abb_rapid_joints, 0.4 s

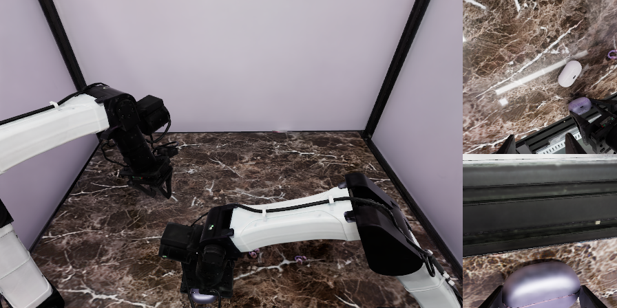R joints 85 132 106 -54 0 -97, 77 79 27, 2 18 -98, 4 98 18, 64. L joints -34 97 91 -80 13 -15, 240 190 180, -8 -24 -97, -32 -91 25, 44. Camera -179 13 651, 77 0 -64, 0 -100 -1
T_ROB_R: MoveAbsJ [84.9,131.8,106.1,-54.5,-0.3,-97.4], vmax, fine, tool0;
T_ROB_R: g_MoveTo 64.4;
T_ROB_L: MoveAbsJ [-34.2,96.6,91.1,-80.5,13.4,-15.4], vmax, fine, tool0;
T_ROB_L: g_MoveTo 43.7;

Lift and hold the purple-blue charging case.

T_ROB_R: MoveAbsJ [83.8,128.1,100.1,-49.8,-0.5,-99.0], vmax, fine, tool0;
T_ROB_R: g_MoveTo 58.5;
T_ROB_L: g_MoveTo 44.0;
